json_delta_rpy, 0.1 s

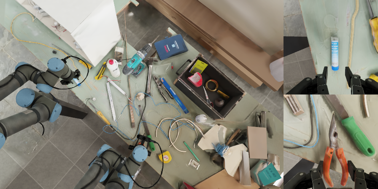R 227 -406 42, 0 0 -100, 41 -91 0, 57. L 264 230 74, 0 0 -100, 98 -18 0, 42. Camera 324 -338 1374, 13 12 -98, 68 -74 0

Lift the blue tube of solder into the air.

{"right": {"position": {"x": 1.8, "y": -0.3, "z": 7.7}, "grip": 0.20}, "left": {"position": {"x": -0.3, "y": 1.0, "z": -9.7}, "rotation": {"roll": -0.2, "pitch": -0.4, "yaw": 0.4}}}
